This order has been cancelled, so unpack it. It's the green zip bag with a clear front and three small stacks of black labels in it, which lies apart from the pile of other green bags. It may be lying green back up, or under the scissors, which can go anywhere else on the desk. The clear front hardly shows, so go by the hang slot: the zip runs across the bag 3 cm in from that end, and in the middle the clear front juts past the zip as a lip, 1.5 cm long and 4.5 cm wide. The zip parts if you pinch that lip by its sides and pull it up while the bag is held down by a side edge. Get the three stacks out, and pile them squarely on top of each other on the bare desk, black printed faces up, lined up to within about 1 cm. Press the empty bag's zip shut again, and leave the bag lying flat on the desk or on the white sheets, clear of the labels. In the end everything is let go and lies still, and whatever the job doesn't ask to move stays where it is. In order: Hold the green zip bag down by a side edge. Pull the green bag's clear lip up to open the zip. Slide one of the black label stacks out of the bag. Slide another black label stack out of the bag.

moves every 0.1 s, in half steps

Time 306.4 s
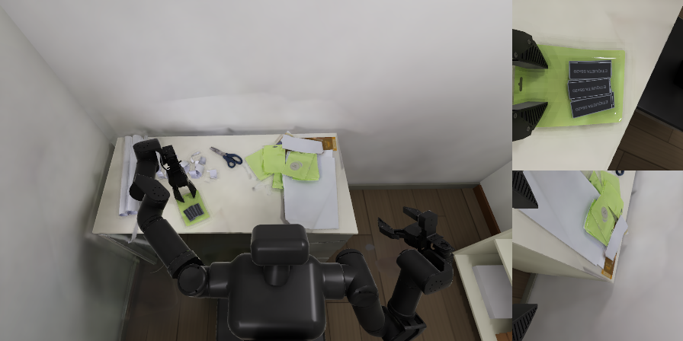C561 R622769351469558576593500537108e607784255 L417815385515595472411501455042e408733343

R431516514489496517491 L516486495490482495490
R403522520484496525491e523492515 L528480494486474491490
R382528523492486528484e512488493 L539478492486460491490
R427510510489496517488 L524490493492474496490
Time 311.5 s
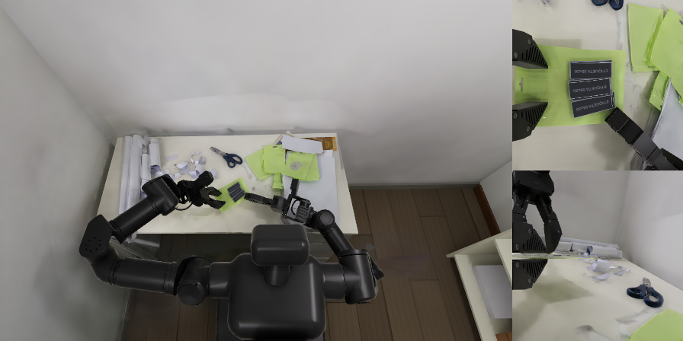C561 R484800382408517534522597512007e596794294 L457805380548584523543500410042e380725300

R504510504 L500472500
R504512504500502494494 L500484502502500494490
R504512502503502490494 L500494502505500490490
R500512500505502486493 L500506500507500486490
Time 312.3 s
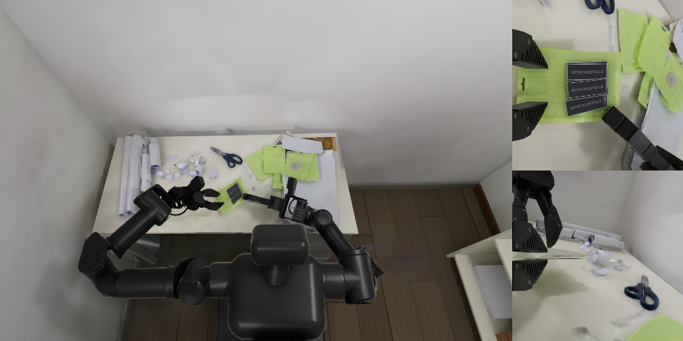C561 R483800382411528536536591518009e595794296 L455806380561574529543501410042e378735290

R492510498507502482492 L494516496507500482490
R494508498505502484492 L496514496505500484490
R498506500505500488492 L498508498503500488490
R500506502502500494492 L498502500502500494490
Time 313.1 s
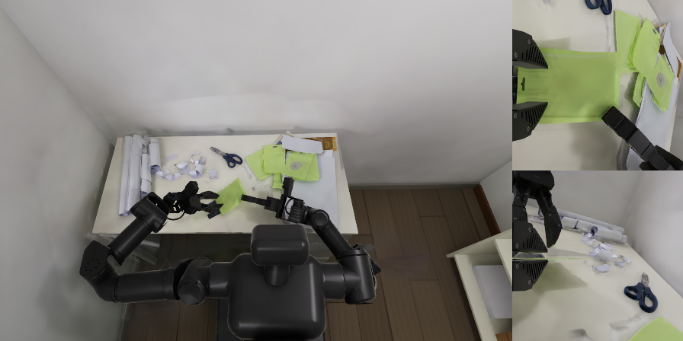C561 R481801381414535537544587522009e594794298 L455809379567567532543500410042e378738286

R502506502
R502506502
R504506502
R504506502
R502506502
R502504502
R502504502
R502504502
R502504502
R502504502
R502504502
R502504502
R502504502
R502504500
R516502507 L514498505
R529500514 L527496512
R537500518 L535496516
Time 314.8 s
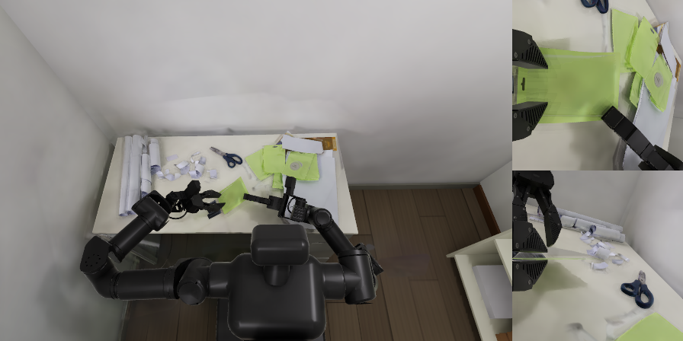C561 R484800383414535537545587522009e596793298 L458808381567567532543500410042e378736290

R537500518 L535496516
R535500516 L533496514
R535500516 L533498514
R521502509 L523506509
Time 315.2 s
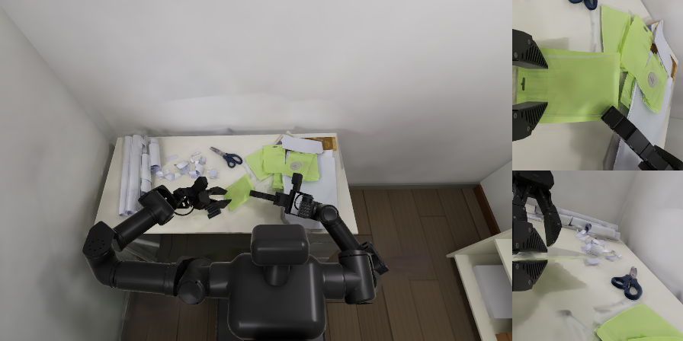C561 R491800386414535538545587522010e600791299 L464808384567567532543500410042e379730298

R508504502 L514516503
R500504498500500500517 L508524500
R498500498500500500517 L508524500
R517486485498498502519 L504518496
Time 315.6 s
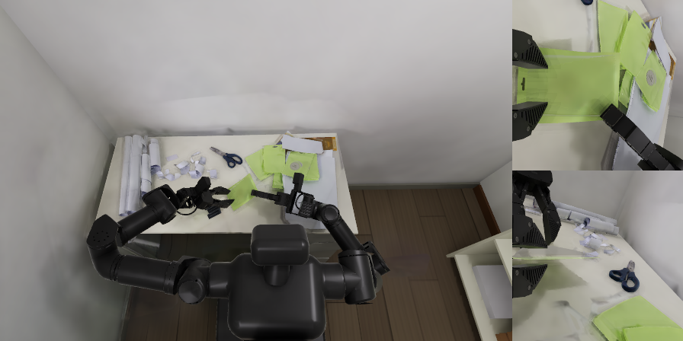C561 R493801386415537538546586521023e602790299 L467810385568566532542500409042e380728303

R538472474500498504511 L494516498
R556468475504500498510 L494510500
R558466473504500496506 L494510500
R563458478509500488500 L496512494495502510490
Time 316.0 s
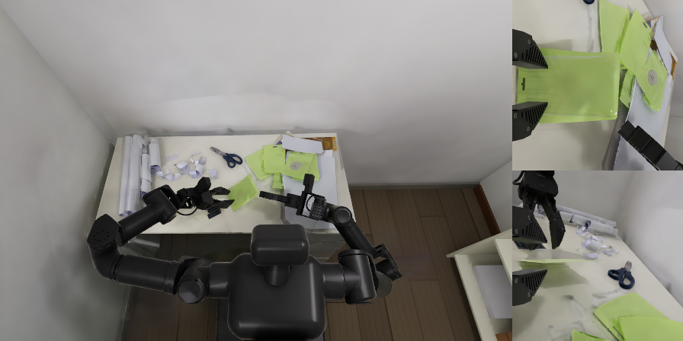C561 R503796383416537539547585521033e609787295 L467810385568566532542500409042e380728303

R569454480513502483500e547472479 L497514488493506516490
R571446482517502481500e547468479 L505508480493514524490
R571448482515502481500 L508508474492518530490
R541468488509500488500 L510506473492520534490
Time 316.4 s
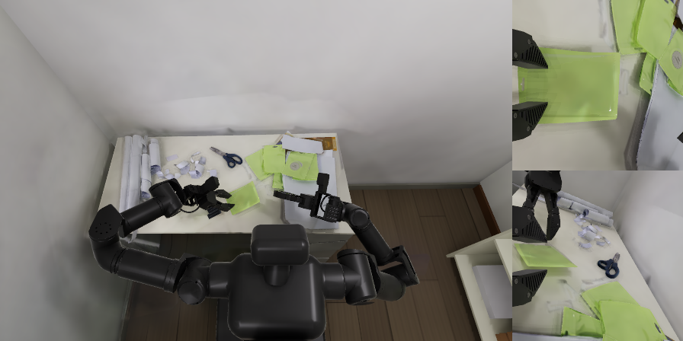C561 R519787380423545545560575528034e620780291 L467813380557580520533501405042e383721310

R508486492 L508510472490520533490
R492496492 L508510474490520533490
R492496492 L506512474490518531490
R492496492 L503514482495512524490
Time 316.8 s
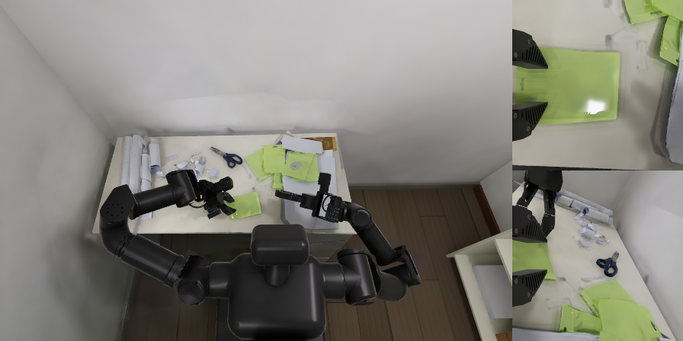C561 R520787380423546545561574528034e621779291 L469815375540591508520500402042e391711322

R494494494 L501518490497508518490
R496496496 L498522494497502514490
R496498498 L496522498497500512490
L494520500498500508490
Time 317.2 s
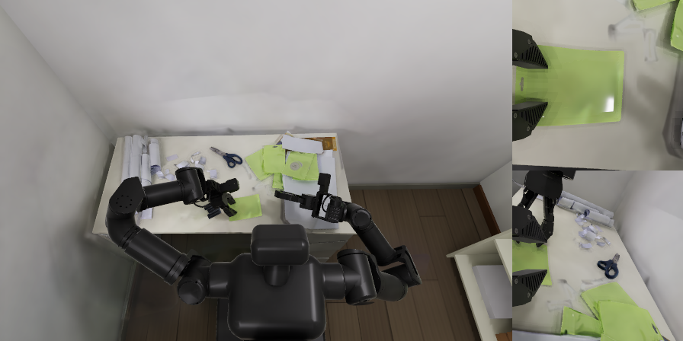C561 R519786379423546545561574529034e621779291 L470818374533594505518500402042e395708327

L494516500500500506490e505508510
L494510502
L496506502
L494506500
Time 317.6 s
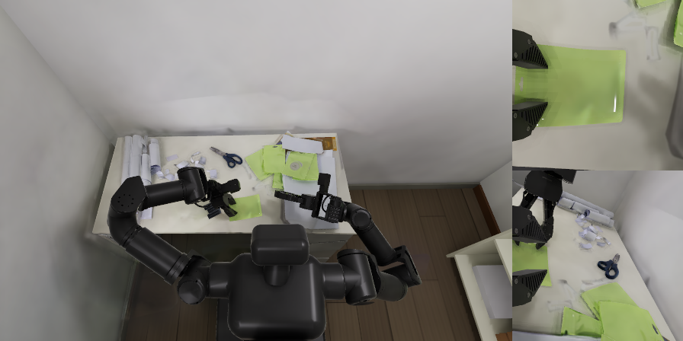C561 R519786379423546545561574529034e621779291 L470819374532595505517500402042e396708328

L492506500
L492506500
L494506500
L494506500
L494506500
L494504500
L494504500
L494504500
L494504500
L494504500
L494504500
L494504500
L494504500
L494502500
L494498500
L494498500500500502514
L496498498498500502513
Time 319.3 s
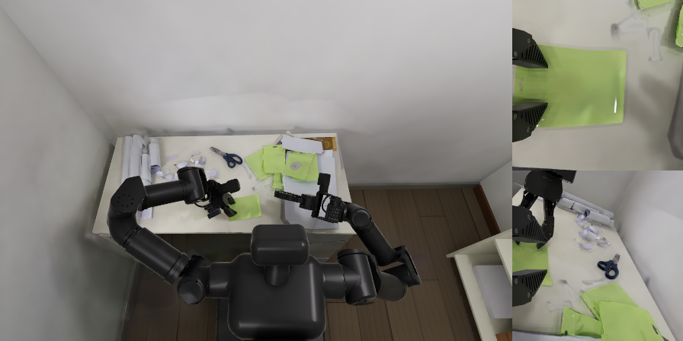C561 R519786379423546545560574529034e621779291 L469819374531595506518500402047e396708328

L498488498498498500510
L502476500
L496466502500488500500
L492462502500476500500
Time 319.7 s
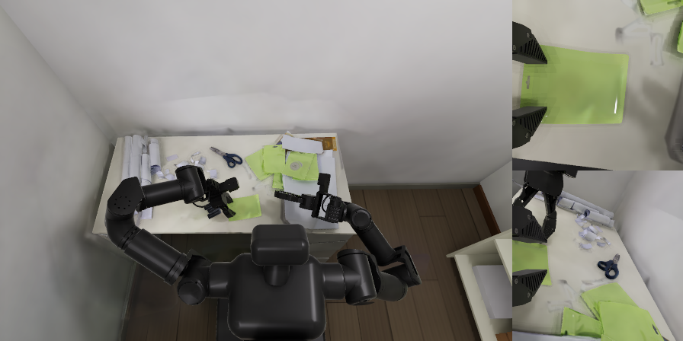C561 R519786379423546545560574529034e621779291 L468815373529595506525499403054e395707326

L482468503500454500500
L474478500498438502500
L470486498498432502508
L468490500498428502508
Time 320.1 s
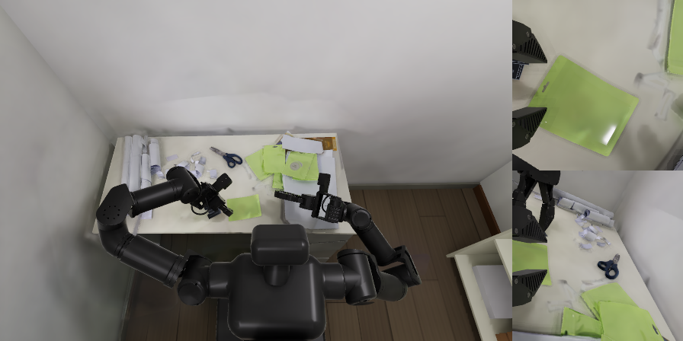C561 R519786379423546545560574529034e621779291 L462812373522596517566498425058e390709319

L466494496496426502509
L464496498496424502505e468538458
L464496496498424500506e469544454
L468496494498426500505
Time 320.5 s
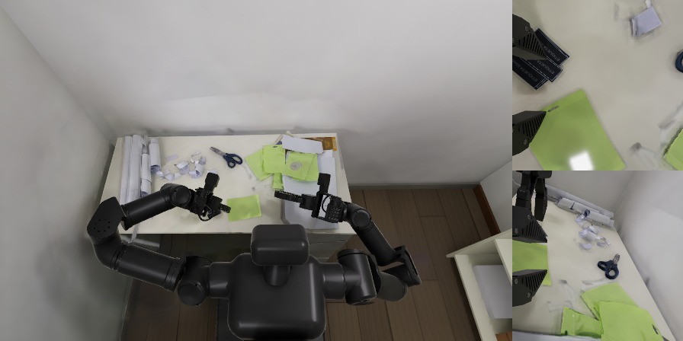C561 R519786379423546545560574529034e621779291 L454811372510597523594498467065e384715312

L468498492496426500507
L468498492496424500505
L471498490496430500506
L475498490496438500500
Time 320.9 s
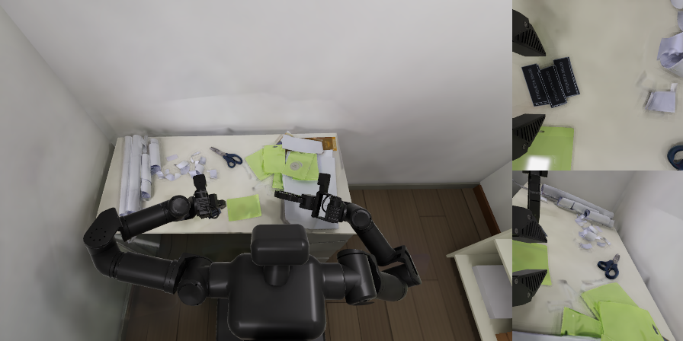C561 R519786379423546545560574529034e621779291 L446811371496597522598499521072e381721305

L484498493496456500500
L492500496498474500500
L498498502500488500500
hold
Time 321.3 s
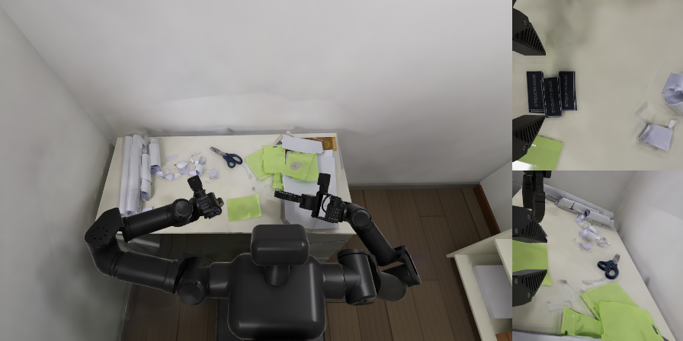C561 R519786379423546545560574529034e621779291 L444811370491598518590500543074e381722306

L502496502
L502496502
L502496502
L502498502
L502498502
hold
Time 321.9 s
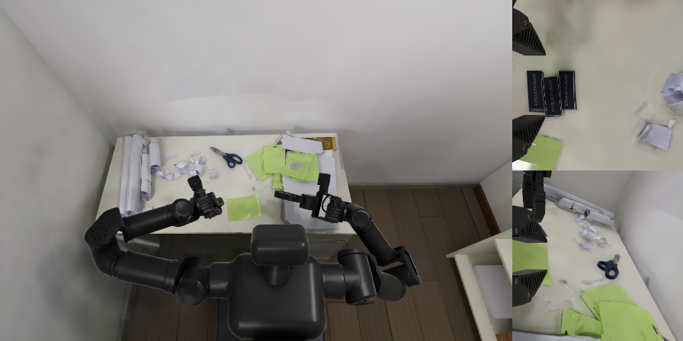C561 R519786379423546545560574529034e621779291 L444811370491598518590500543074e382721307

hold
L501514512500496500500
L505528524500490500500
L502544530500484502500
L504552532500482502500
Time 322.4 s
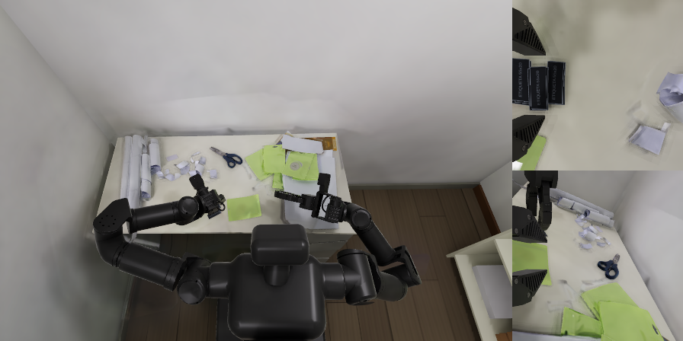C561 R519786379423546545560574529034e621779291 L445817376490598519586499551074e385719315

L501544518498488500500
L498530506
L498518500
L498514500
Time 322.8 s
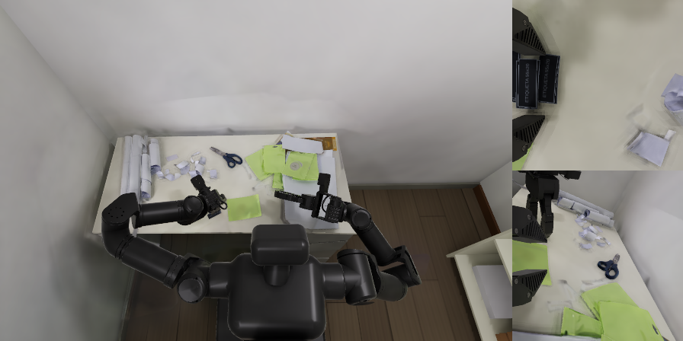C561 R519786379423546545560574529034e621779291 L445822377490598518584499554074e388719320

L498508500
L498504500
L498504498
L498504498
L498504498
L498504498
L498504498
L498504498
L498504498
L498504498
L498504498
L498504498
L498504498
L498506498
L498508498
L498508498
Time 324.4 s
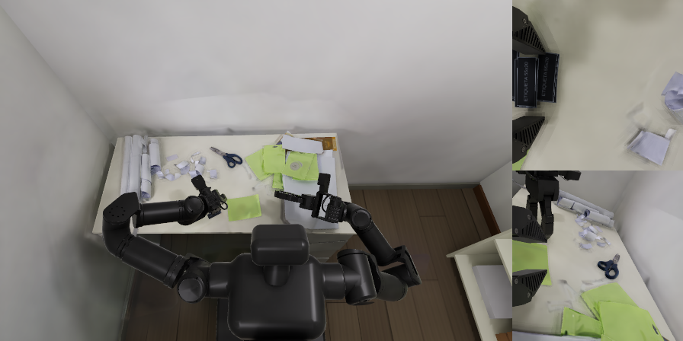C561 R519786379423546545560574529034e621779291 L445822378489598518585499553077e388719320

L496508498
L496506498
L496506498
L496506498
L496506498
L496506498
L496506498
L496506498
L496506498
L496506498
L496506498
L496506498
L496502496500500500490
L496500496500500500490
L498496496498498500484
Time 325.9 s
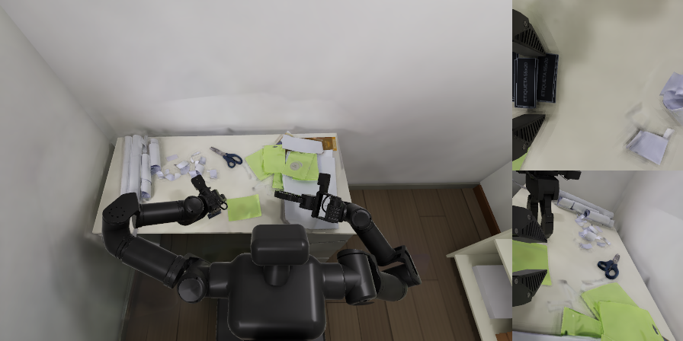C561 R519786379423546545560574529034e621779291 L445822378489598518584499554071e388719320

L500496496498500500487
L500498496500500500478
L500500496500500500482
L498502496498500500488
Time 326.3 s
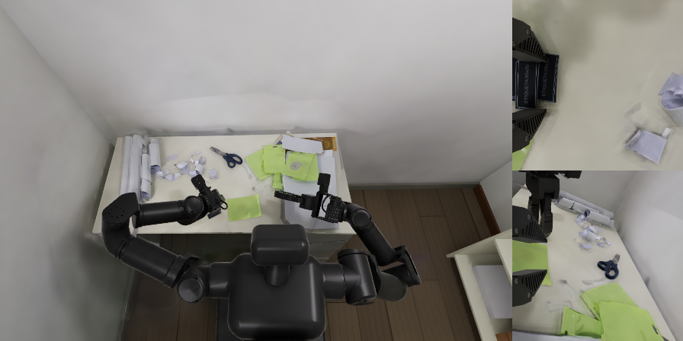C561 R519786379423546545560574529034e621779291 L445821378489598518585500553060e388719320

L498502496498500500488
L498502496498500500488
L500490492
L501476488
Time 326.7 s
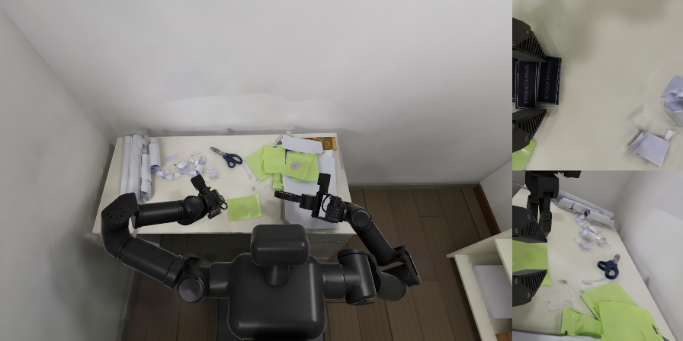C561 R519786379423546545560574529034e621779291 L445820376489598517584500554060e387719319

L504478472502504500490
L507486454502506500490
L506496464
L504496492
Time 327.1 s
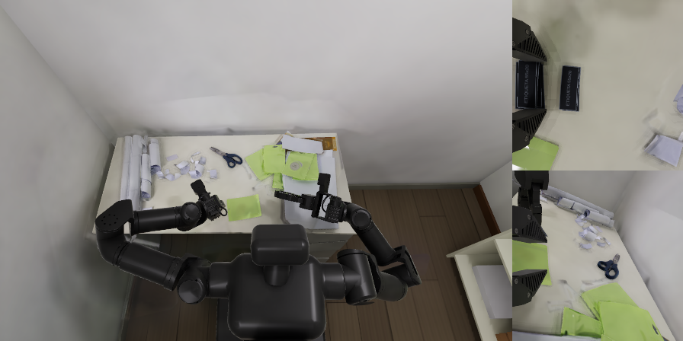C561 R519786379423546545560574529034e621779291 L446818370489598517586501551060e385720314

L500496504e496508494
L500496504e496508494
hold
hold
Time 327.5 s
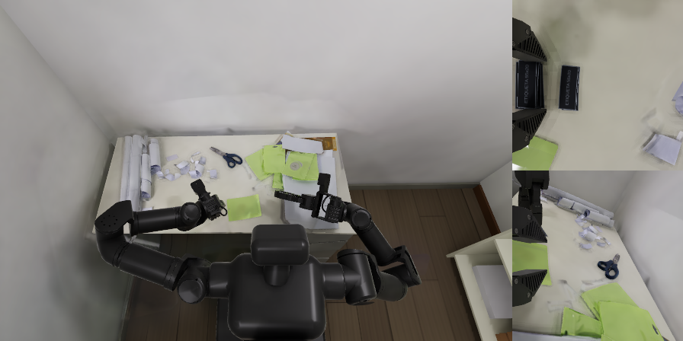C561 R519786379423546545560574529034e621779291 L446818370489598518586500551060e385721314

hold
hold
hold
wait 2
L500508500
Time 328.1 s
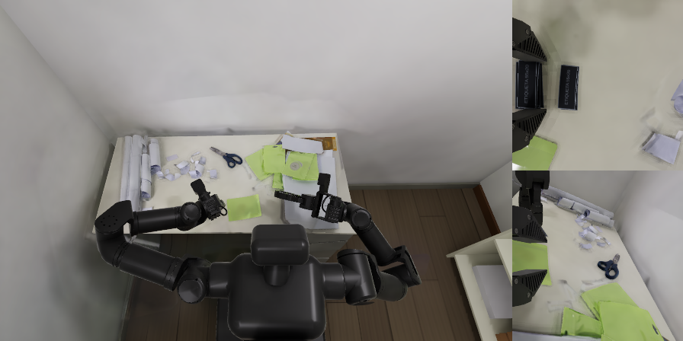C561 R519786379423546545560574529034e621779291 L446818370489598518586500551060e385721314

L500514500
L500514498
L500512498
L500508500500500500514
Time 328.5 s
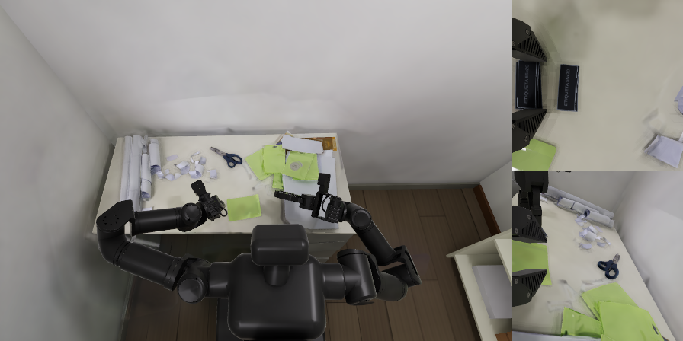C561 R519786379423546545560574529034e621779291 L446820370489598518586500551060e385722315

L500506500
L500506500500500500514
L500506500500500500508
L500488502
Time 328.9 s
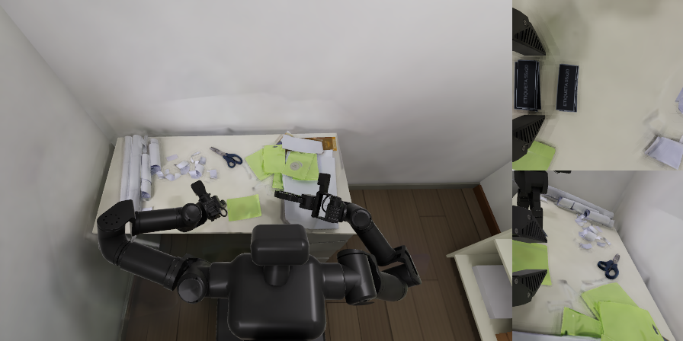C561 R519786379423546545560574529034e621779291 L446821370489598518586500552074e385722315

L498468504
L490472527500504498500
L483486547502508498500
L473492554502506500500
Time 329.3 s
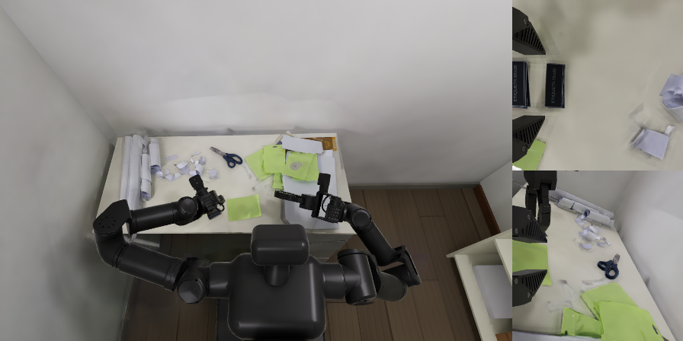C561 R519786379423546545560574529034e621779291 L443817376490598518588500548075e384720313

L475492553500506500500
L486494535
L495496514
L502498500
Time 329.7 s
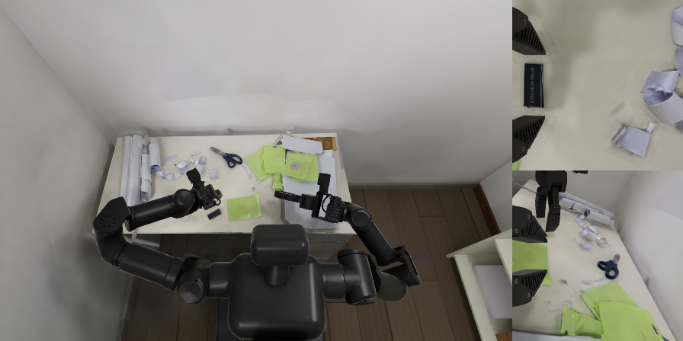C561 R519786379423546545560574529034e621779291 L440816381491598518589500547075e385719314

hold
L502514500
L502528500500502500500
L500532498
L500526498
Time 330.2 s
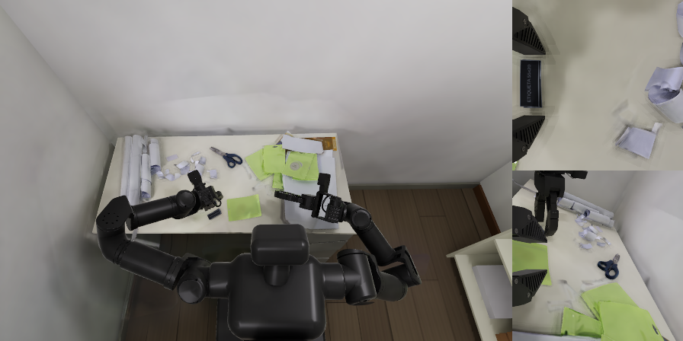C561 R519786379423546545560574529034e621779291 L441820381491598518589500546075e386720316

L500518500
L498514498
L498506498500502500492
L500500498500502500492
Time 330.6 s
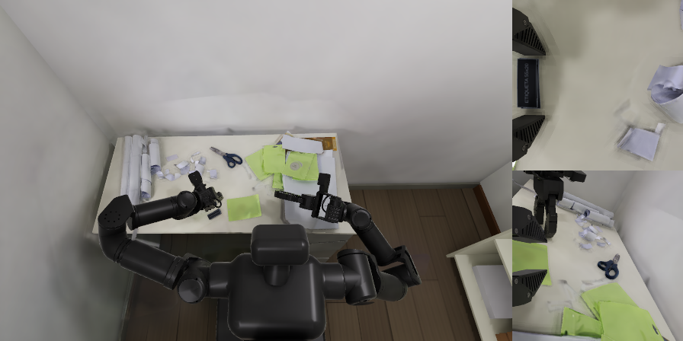C561 R519786379423546545560574529034e621779291 L441822381491598519589500545074e386720317

L500496498500500500485
L500496496500500500489
L500498496500500500479
L500502496500500500484
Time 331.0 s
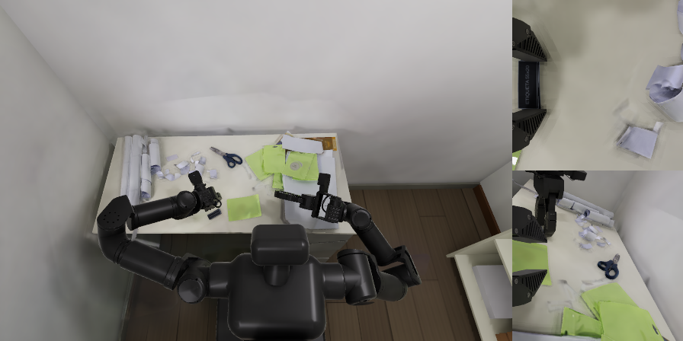C561 R519786379423546545560574529034e621779291 L441821381491598519589500545060e386720316

L500502496498500500487
L500502496498498500487
L500502498500500500487
L500490494
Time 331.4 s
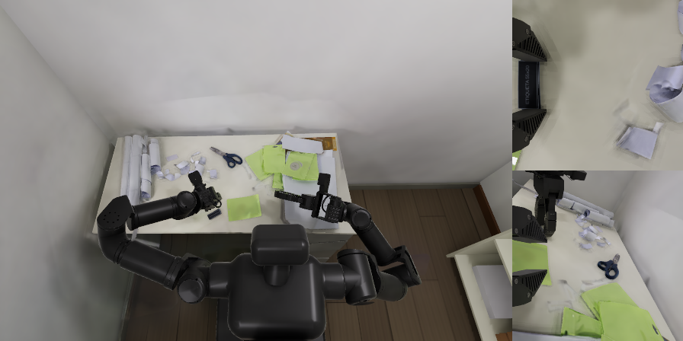C561 R519786379423546545560574529034e621779291 L441821381491598519589500545060e386720316

L502476492498498500490
L513478477500494500490
L522486463502494500490
L527496450500494498490
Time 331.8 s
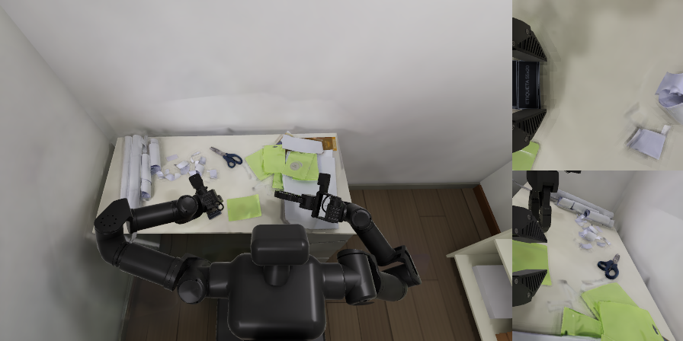C561 R519786379423546545560574529034e621779291 L443818375490598518588500548060e385720314

L527498450500494498490
L518498467
L507500488
hold
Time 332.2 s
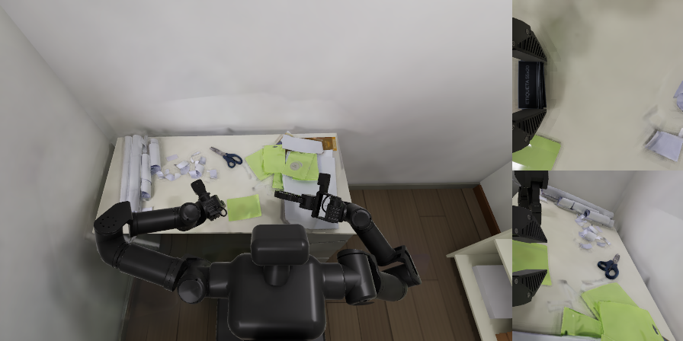C561 R519786379423546545560574529034e621779291 L446818370490598518587500550060e384722313

hold
L498504502
L498508504500496500490
L498510502
L500508502
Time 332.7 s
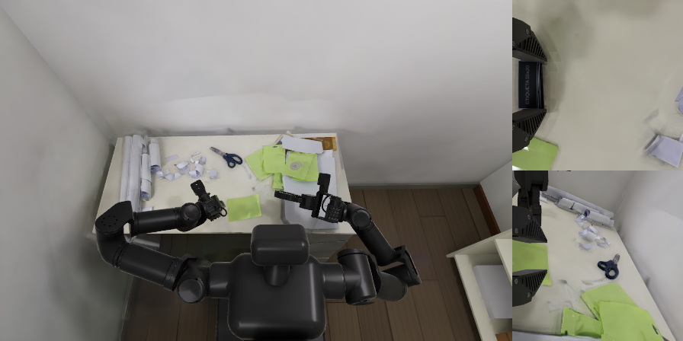C561 R519786379423546545560574529034e621779291 L446819370490598518586500551060e384722314

L500502504
hold
hold
hold
L500502502500500500514
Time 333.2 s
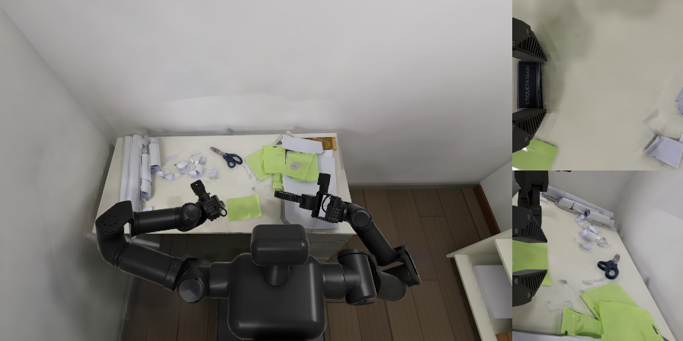C561 R519786379423546545560574529034e621779291 L446820370490598518586500551061e385722314

hold
L500504500500500500513
L500506502500500500507
L500498502
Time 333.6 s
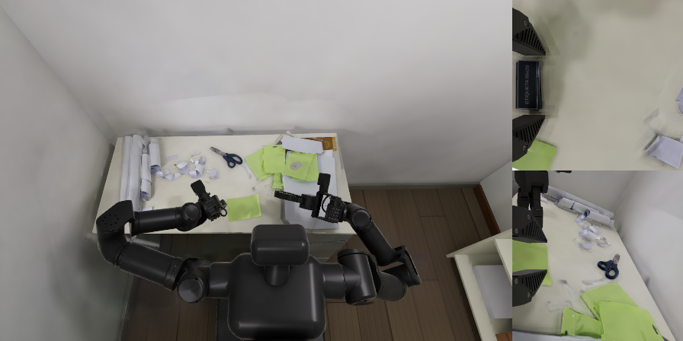C561 R519786379423546545560574529034e621779291 L446820370490598518586500551074e384722314

L498490500
L486474501
L472464500
L450458503
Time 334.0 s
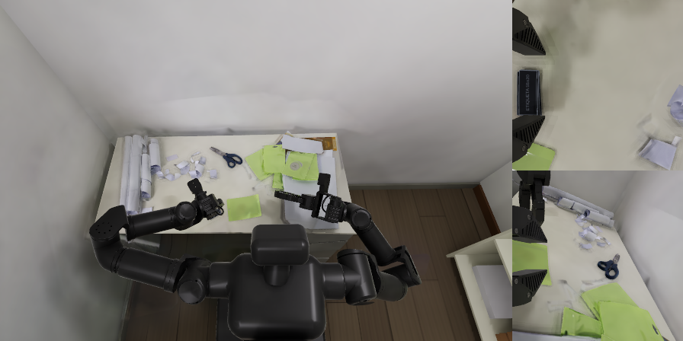C561 R519786379423546545560574529034e621779291 L442815370490598517586500551075e382724307

L432456504
L417456507
L413456509
L419456509
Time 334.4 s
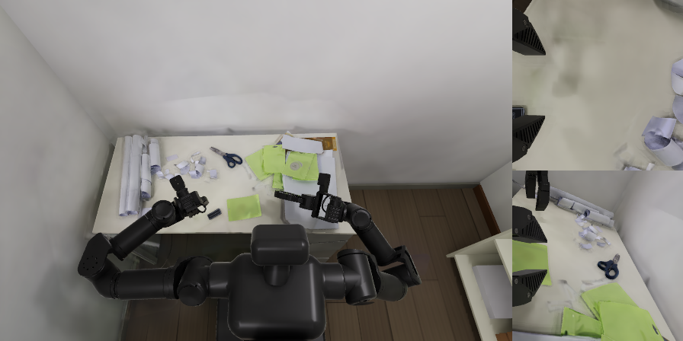C561 R519786379423546545560574529034e621779291 L425807369489598516586501550075e378736289

L429460510
L449472507
L466480506
L484490503
